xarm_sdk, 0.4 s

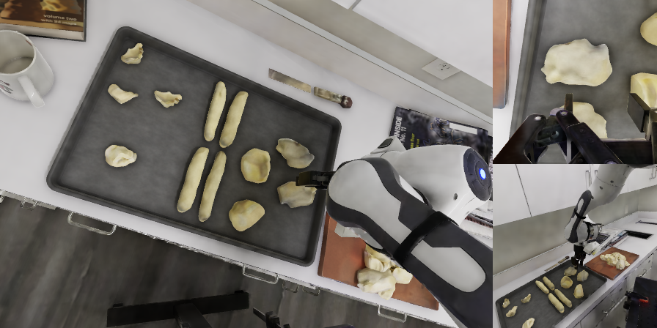R 532 -167 99, 11 13 -99, 10 99 14, 59. Camera 449 200 724, 19 -32 -93, -7 -95 32
arm.set_servo_cartesian([531.9, -167.1, 99.3, 172.1, 5.8, 173.7])
arm.set_gripper_position(577)

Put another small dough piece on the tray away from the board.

arm.set_servo_cartesian([484.4, -211.5, 114.3, 167.8, 4.2, 175.6])
arm.set_gripper_position(573)
